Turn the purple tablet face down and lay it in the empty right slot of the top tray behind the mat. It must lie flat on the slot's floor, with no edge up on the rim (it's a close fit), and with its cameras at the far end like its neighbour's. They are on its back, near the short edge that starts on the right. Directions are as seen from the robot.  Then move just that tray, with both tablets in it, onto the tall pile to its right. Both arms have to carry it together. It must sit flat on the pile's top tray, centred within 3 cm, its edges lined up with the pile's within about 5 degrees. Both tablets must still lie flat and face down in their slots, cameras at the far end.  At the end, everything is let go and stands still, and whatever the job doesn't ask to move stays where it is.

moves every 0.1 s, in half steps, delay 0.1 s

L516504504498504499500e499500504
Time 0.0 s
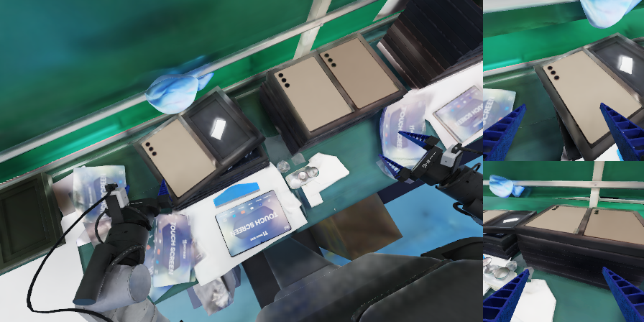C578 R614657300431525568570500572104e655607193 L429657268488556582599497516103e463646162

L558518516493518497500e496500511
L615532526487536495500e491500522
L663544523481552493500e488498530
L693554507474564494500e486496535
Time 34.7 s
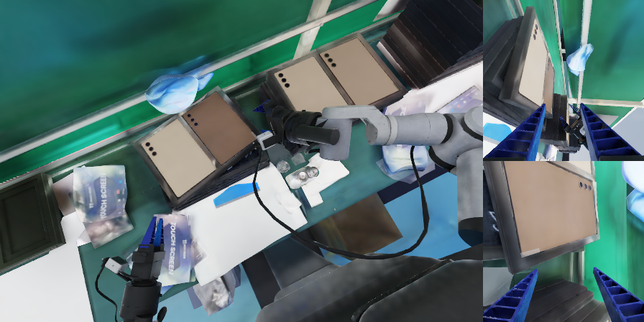C578 R512670324439571535461435565073e616604285 L439658243501514599500401514049e457611123

R493520523504496491486
R492518525504498491500
R495516519503498493500
R494514521504498491473
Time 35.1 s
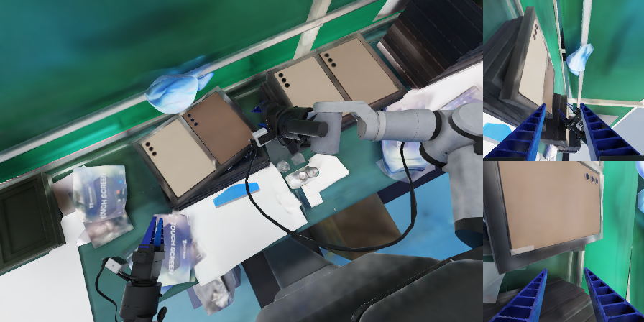C578 R511674328443574535455436562053e611604287 L439658243501514599500401514049e457611123

R493518523504498491473
R491518522504498491485
R493520523504496491500
R494514521504496491500
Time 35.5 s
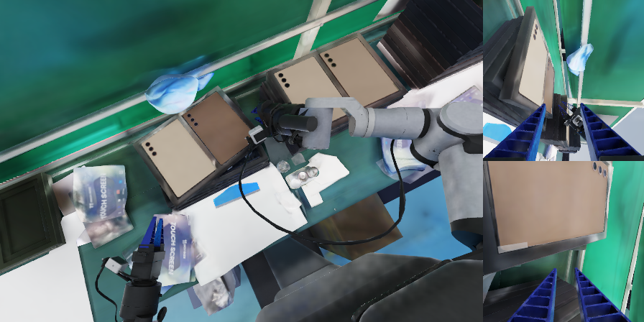C578 R509678332447577535449438559027e606605288 L439658243501514599500401514049e457611123

R496514522504498491474
R493518523504498491474
R493520523504498491488
R493518523504498491500
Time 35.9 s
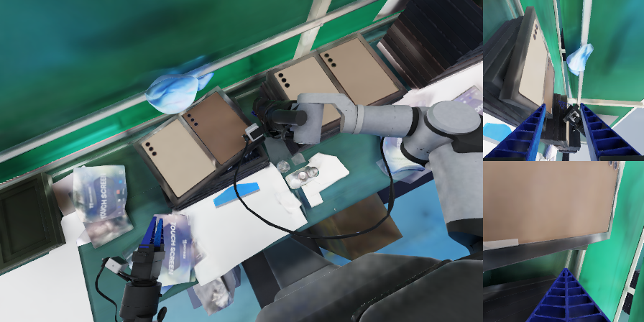C578 R508681336452580536443440556000e600605288 L439658243501514599500401514049e457611123

R494514521503498493500
R497520512
R497526501
R500532496
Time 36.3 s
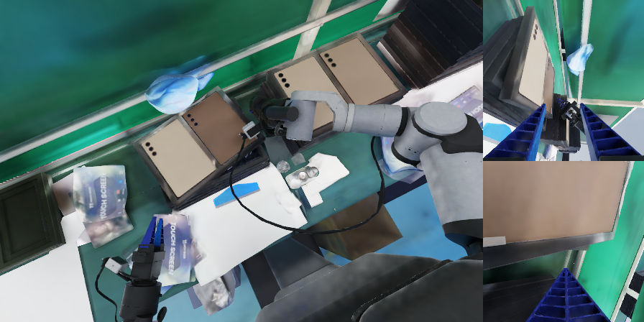C578 R507685339454581537440441555000e596606288 L439658243501514599500401514049e457611123

R501522498
R498520495
R490522492
R493520491
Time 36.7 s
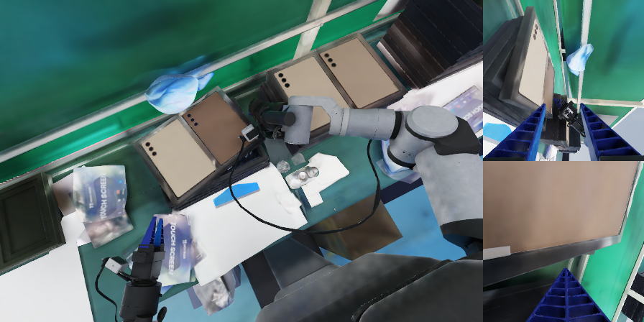C578 R506689338455581537440441555000e594608287 L439658243501514599500401514049e457611123

R489508489
R482502486
R481502477500502500500
R481500473500504500500
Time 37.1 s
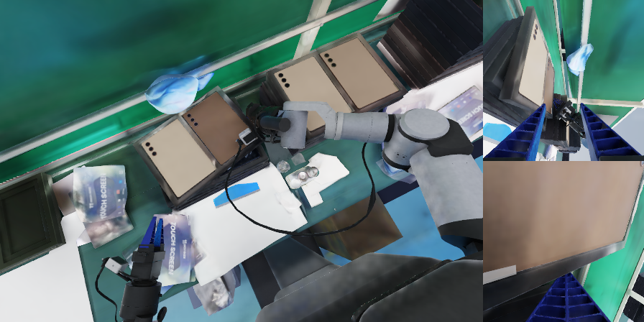C578 R504691336456581538440442555000e592610286 L439658243501514599500401514049e457611123

R476498467500504500500
R470498460499504502500
R466500455499502504500
R466498455497502503500
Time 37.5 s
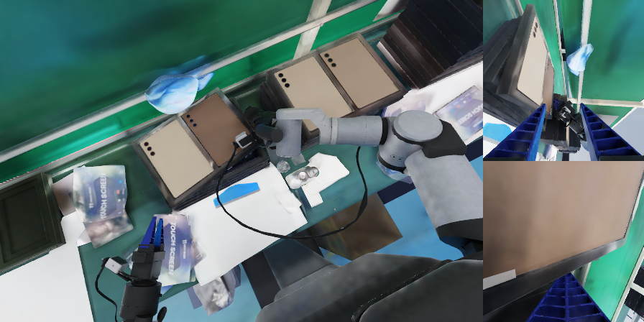C578 R503691333459581542443442558000e590611286 L439658243501514599500401514049e457611123

R470500456497502503500
R468500455497502503500
R467500457497502503500
R467500457497502503500
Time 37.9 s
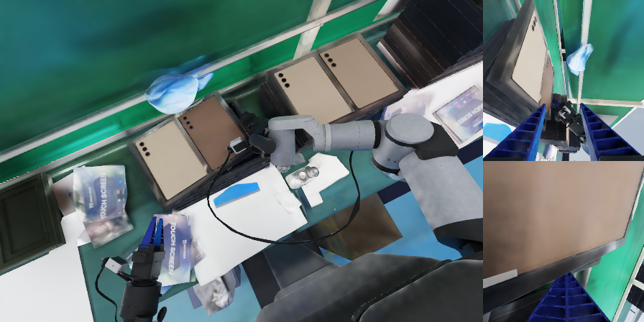C578 R500690329462581544446442561000e586613285 L439658243501514599500401514049e457611123

R465500452499502504500
R464500454499500504500
R466500456497500501500
R467500459
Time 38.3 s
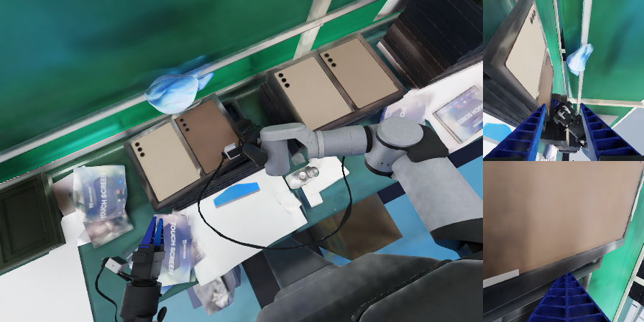C578 R497690324464581546449441563000e583614283 L439658243501514599500401514049e457611123

R470500467
R491500486
R506498496
R516496502
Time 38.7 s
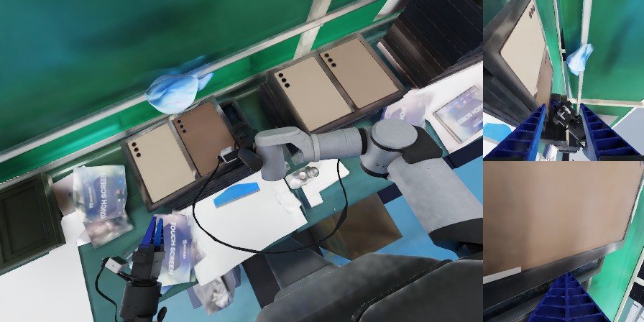C578 R495690320463581545449442563000e581615283 L439658243501514599500401514049e457611123

R513498505
R510492495508502507514
R508484484515504517507
R513490479516502515500
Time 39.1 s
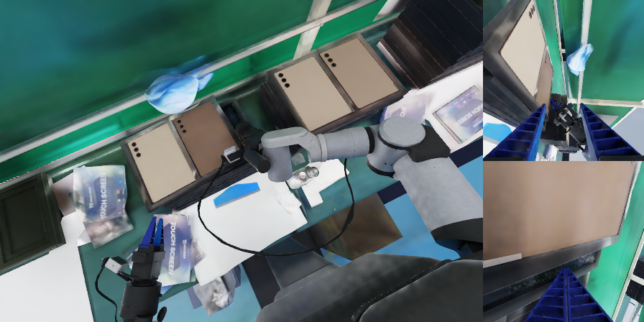C578 R497687321460577549452437561006e585615283 L439658243501514599500401514049e457611123

R513490479516500515500
R514486480518502515506
R517488479516502515506
R513488477516500515515
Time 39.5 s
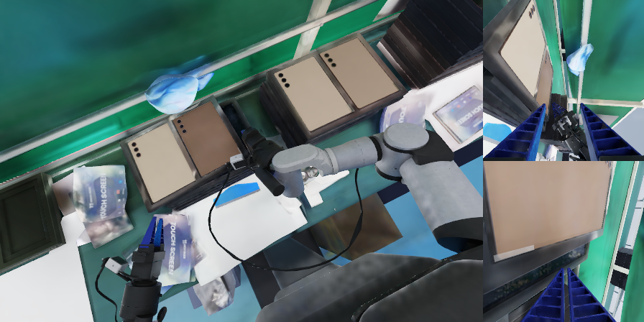C578 R499684318452565559461424552009e592620282 L439658243501514599500401514049e457611123

R516488481518502515512
R514492480516502515507
R516494481516502515518
R518490481519502518517e518524481
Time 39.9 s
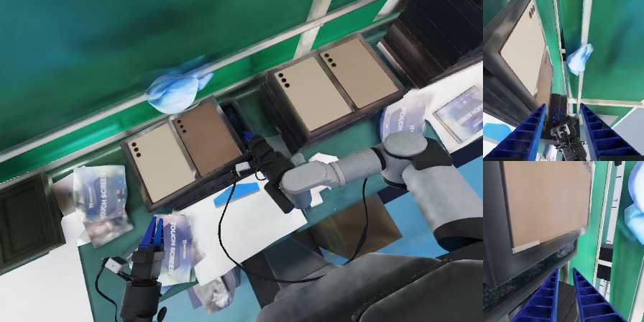C578 R502680315446550568472414542026e597625278 L439658243501514599500401514049e457611123

R515496482514502514509
R515496482515502512519
R514488480519502516518
R514498480516502513510
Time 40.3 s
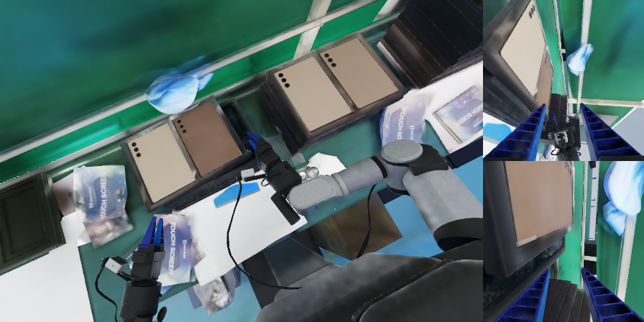C578 R505677311442534574483406530051e600630275 L439658243501514599500401514049e457611123

R508504490507502505500
R503504499
hold
hold
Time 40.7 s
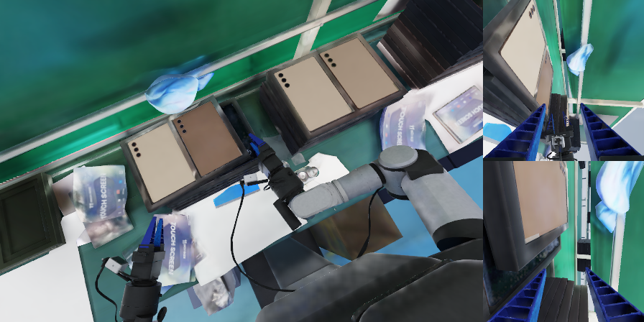C578 R506677310441528576487404525056e601633272 L439658243501514599500401514049e457612124

hold
L486526497503502499500
L472552493503504497500
L469558492501504496500
L468558494503504497500
L465562495503504497500
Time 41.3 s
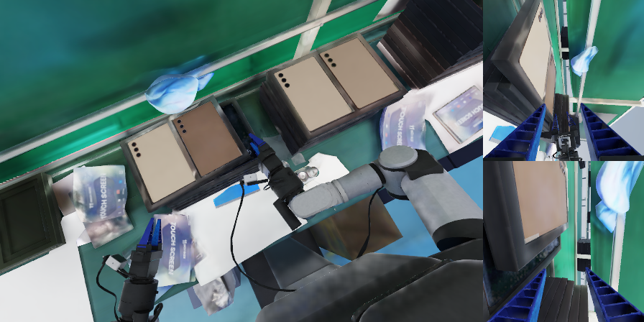C578 R506677310442528576487404525056e601633272 L434667242505511599499401511049e454617129

L468558494503504499500
L468556494503504499500
L466562493503504497500
L468558494503504497500
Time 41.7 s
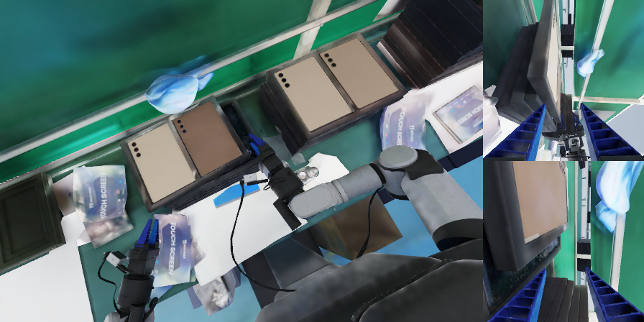C578 R506677310442528576487404525056e601633272 L428679241508508599497400508049e452626139

L477546519
L484540541500502500500
L497522557
L501510563
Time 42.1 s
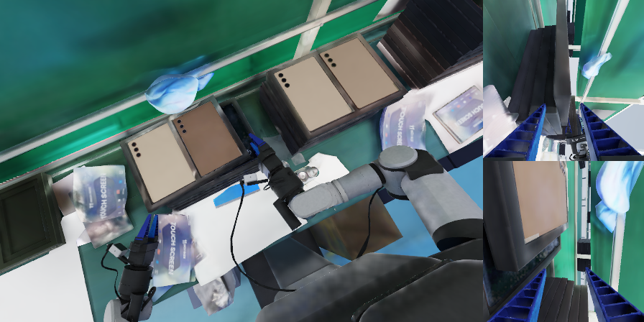C578 R506677310442528576487404525056e601633272 L424688246510506599496400507049e451635153

L507504563
L509504564
L507502548
L506502535
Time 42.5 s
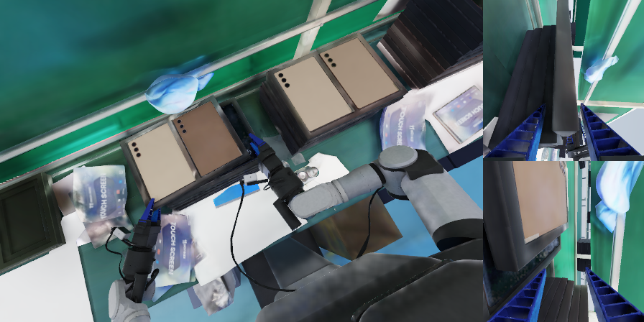C578 R506677310442528576487404525056e601633272 L425689259510506599497400507049e451637161

L502504516500500500460
L502502505500500500460
L501502498500500500465
L501504498498500499476
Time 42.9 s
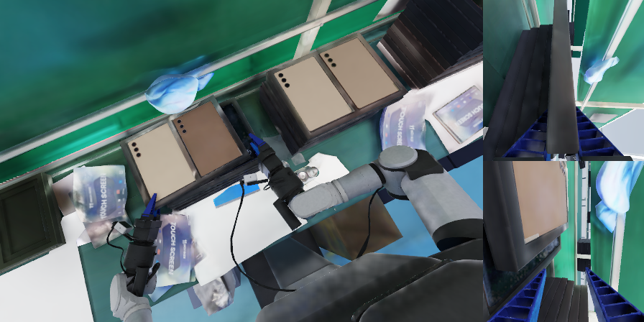C578 R506677310442528576487404525056e601633272 L425688262510505599496400506024e451638164

L501504498498500499476
L501504498498500499476
L501498498496500499490
L500490500493500497490
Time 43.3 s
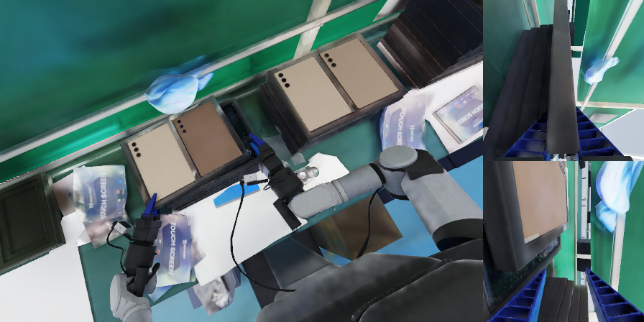C578 R506677310442528576487404525056e601633272 L425688262510506599496400507025e450637163

L499476502491500496490
L499466504490502494490
L500460506488502493490e466448467
L496454509488500493490
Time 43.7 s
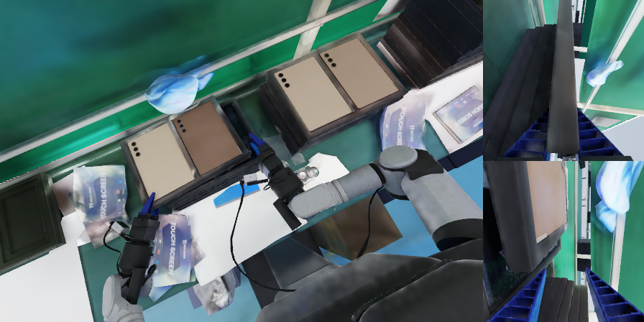C578 R506677310442528576487404525056e601633272 L425685263510515598492402515025e447632156

L498454510486502492490
L497456512488502493490
L499470508494502498490
L503484503
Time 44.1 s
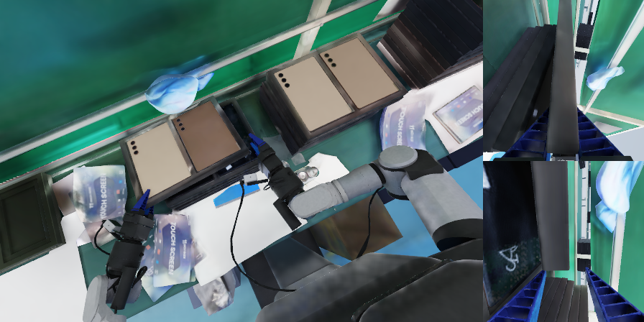C578 R506677310442528576487404525056e601633272 L424678264511524596487404525025e440621152

L501492503
L501490503
L501490503
L501490503
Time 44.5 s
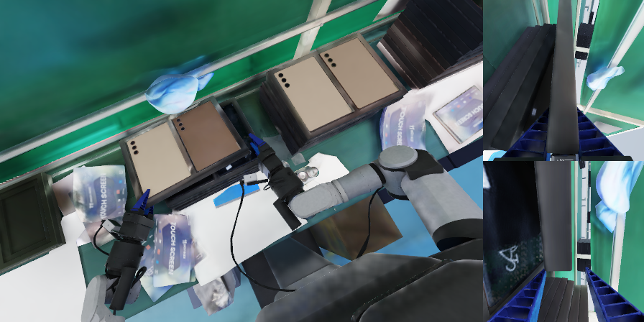C578 R506677310442528576487404525056e601633272 L424678264512525596487404526025e440620152

L499492504
L499494504
L499494502
L499496502
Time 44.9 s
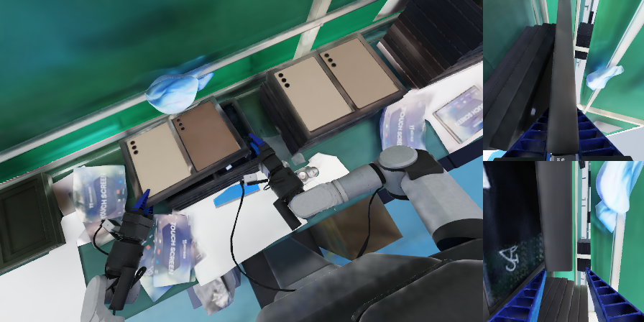C578 R506677310442528576487404525056e601633272 L424677264512524596488404526024e440620152

hold
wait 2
R489502496
R478502491
R473500492
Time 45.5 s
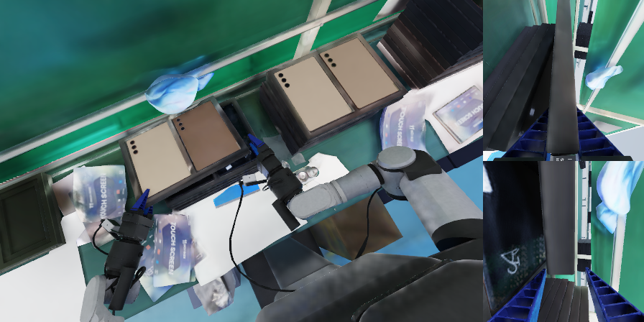C578 R505677309441528576487404525056e599633272 L424677264512524596488404525024e440620152

R474500494
R475502492502500501500
R479502494
R477500493
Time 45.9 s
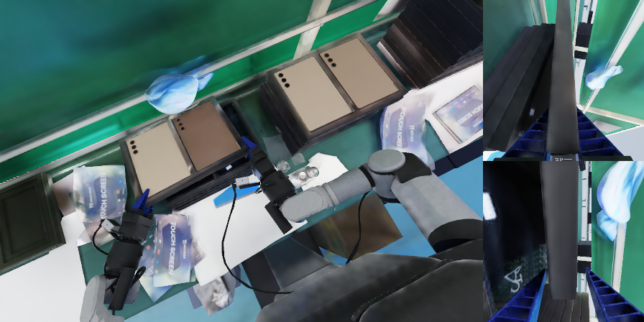C578 R499678307441528576487404525056e594635270 L424677264512524596488404525024e440620152

R475500492
R473500492502500501500
R474502494
R473500492
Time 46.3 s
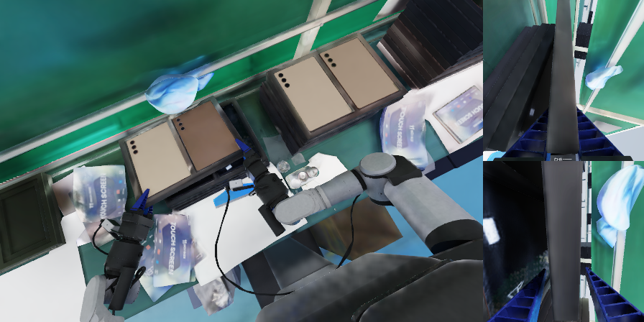C578 R494678305441527576487404525056e590636268 L424677264512524596488404525024e440620152

R477500493502498501500
R479500494
R476500495
R483498495502500501460
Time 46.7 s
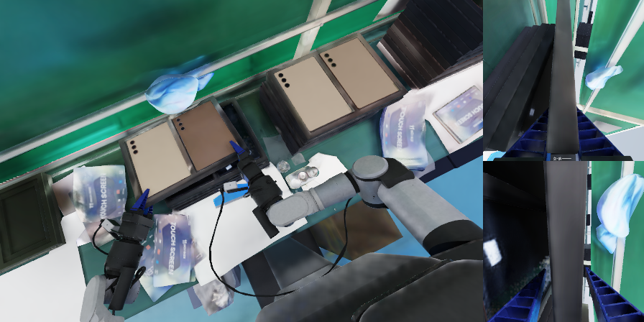C578 R489679303441526576487404524056e585637267 L424677264512524596488404525024e440620152

R496498500502500501460
R502498501500500500460
R500500500500500500477
R500500500500500500477
